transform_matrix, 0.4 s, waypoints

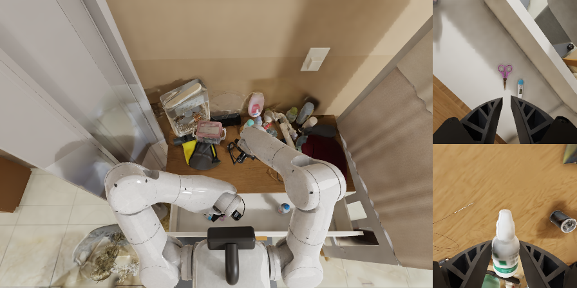R 455 -109 70, 19 -3 -98, 62 78 9, 30. L 190 13 49, 1 -1 -100, -77 64 -1, 20. Camera 48 26 1031, 43 2 -90, 0 -100 -2
right matrix: -0.762 0.620 0.189 0.455 0.626 0.779 -0.032 -0.109 -0.167 0.093 -0.982 0.070; gripper: 0.030
left matrix: -0.643 -0.766 0.005 0.190 -0.766 0.643 -0.006 0.013 0.001 -0.008 -1.000 0.049; gripper: 0.020

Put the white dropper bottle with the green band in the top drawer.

right matrix: -0.749 0.652 0.117 0.314 0.651 0.757 -0.047 -0.182 -0.119 0.041 -0.992 0.070; gripper: 0.000
left matrix: -0.643 -0.766 0.006 0.190 -0.766 0.643 -0.006 0.013 0.000 -0.008 -1.000 0.049; gripper: 0.021
